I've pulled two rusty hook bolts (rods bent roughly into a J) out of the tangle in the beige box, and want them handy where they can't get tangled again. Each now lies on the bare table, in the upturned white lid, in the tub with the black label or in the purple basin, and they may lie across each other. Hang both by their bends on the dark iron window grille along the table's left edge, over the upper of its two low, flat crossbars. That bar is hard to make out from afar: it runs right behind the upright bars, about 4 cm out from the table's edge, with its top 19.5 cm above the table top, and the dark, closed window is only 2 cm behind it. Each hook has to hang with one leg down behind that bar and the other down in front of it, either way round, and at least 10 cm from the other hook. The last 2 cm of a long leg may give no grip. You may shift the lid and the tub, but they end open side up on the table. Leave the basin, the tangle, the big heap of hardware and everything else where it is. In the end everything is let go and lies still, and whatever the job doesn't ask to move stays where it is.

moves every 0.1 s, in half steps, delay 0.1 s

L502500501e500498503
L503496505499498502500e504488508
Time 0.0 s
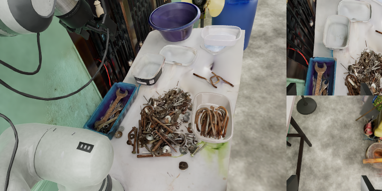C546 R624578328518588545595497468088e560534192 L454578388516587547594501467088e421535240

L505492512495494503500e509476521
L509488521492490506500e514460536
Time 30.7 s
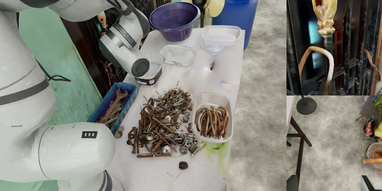C546 R624578328518588545595497468088e560534192 L442624457459525588590496543007e442513333

L497532500492496491493
L503528500494498492493
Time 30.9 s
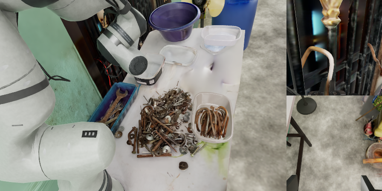C546 R624578328518588545595497468088e560534192 L442628457459529587589494544007e442514334

L503514500497498495493
L500510500495498496493
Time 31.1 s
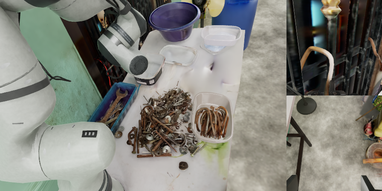C546 R624578328518588545595497468088e560534192 L442630457460531586589492545007e441514335

L500512500495498496493
L500516500495498496493
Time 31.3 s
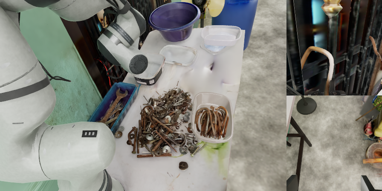C546 R624578328518588545595497468088e560534192 L442631457460533585589492545007e441514335

L497516500497496495493
L501518498497498495493
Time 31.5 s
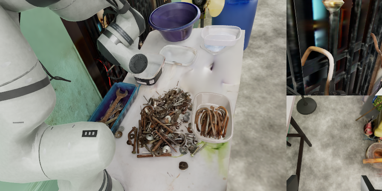C546 R624578328518588545595497468088e560534192 L442632456460535585588490546007e441514336

L500512500
L500506500
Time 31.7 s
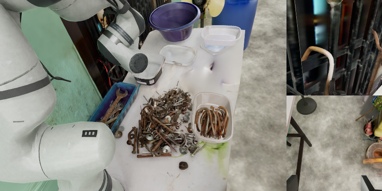C546 R624578328518588545595497468088e560534192 L442634456460536584588490546007e441515337

Le489502504
Le490500502
